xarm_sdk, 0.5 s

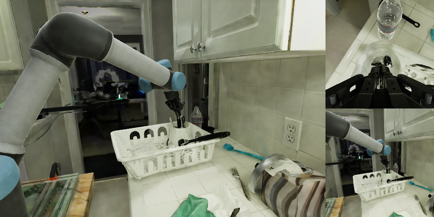R 728 306 180, 35 8 -93, 21 -98 0, 5. Camera 152 -491 429, 50 84 -22, 85 -52 -4
arm.set_servo_cartesian([728.4, 306.0, 179.6, -179.8, -21.0, 12.0])
arm.set_gripper_position(51)

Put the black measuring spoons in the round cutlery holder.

arm.set_servo_cartesian([727.9, 303.0, 174.9, -179.8, -20.7, 12.0])
arm.set_gripper_position(1)
